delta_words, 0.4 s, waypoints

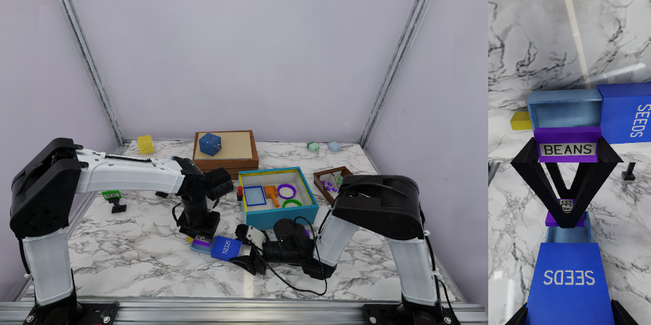R -12 640 356, -90 38 23, 25 0 97, 60. L -111 604 380, 4 100 0, 96 -3 -27, 49. Camera 658, 1 64 76, 100 -1 0

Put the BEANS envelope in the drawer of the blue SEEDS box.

R right 0 tipaway 0 close 12 L right 2 up 4 away 2 tipright 1 close 5
